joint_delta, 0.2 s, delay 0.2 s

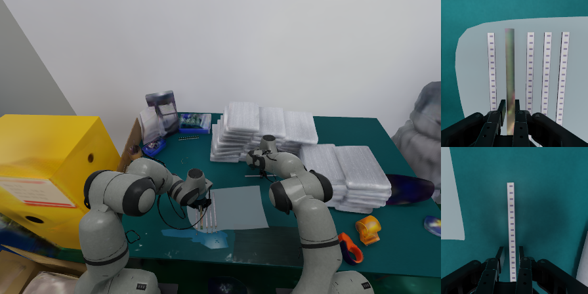R joints 16 51 -9 -83 10 134 -91, 714 -235 14, 2 1 -100, 100 6 2, 26. L joints 0 24 -20 -136 21 157 -47, 455 145 18, 1 0 -100, 14 -99 0, 18. Camera -120 -9 1153, 69 4 -72, 4 -100 -1

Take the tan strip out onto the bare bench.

R501501500497499510501474 L498510503510502495499482
